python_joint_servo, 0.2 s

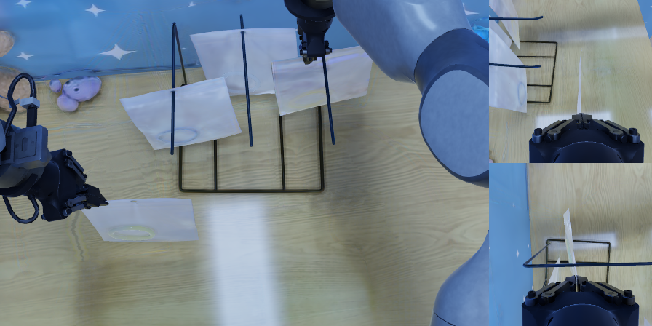R joints 58 73 -124 61 -116 19 64, 609 -211 279, 0 0 -100, -100 7 0, 4. L joints -68 -48 111 -105 -63 20 46, 421 109 298, -3 -42 -91, -100 7 0, 2. Camera 100 -44 1328, 32 -5 -95, -14 -99 0
right.servo_j([1.007, 1.280, -2.172, 1.056, -2.032, 0.337, 1.124])
right.gripper.move(0.004)
left.servo_j([-1.185, -0.839, 1.935, -1.826, -1.105, 0.357, 0.804])
left.gripper.move(0.002)

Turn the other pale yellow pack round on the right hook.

right.servo_j([1.060, 1.250, -2.173, 1.168, -2.028, 0.372, 1.079])
left.gripper.move(0.000)
